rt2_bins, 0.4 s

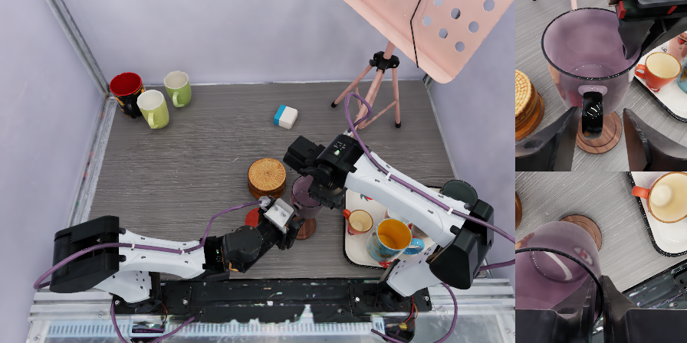R 195 -137 178, 35 -23 -91, -55 -83 -1, 7. L 164 -61 164, 70 -70 -12, -71 -71 2, 43. Camera -172 10 951, 50 2 -86, -1 -100 -2

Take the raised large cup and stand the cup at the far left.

0 128 128 128 128 128 128 255 131 127 125 131 130 130 130
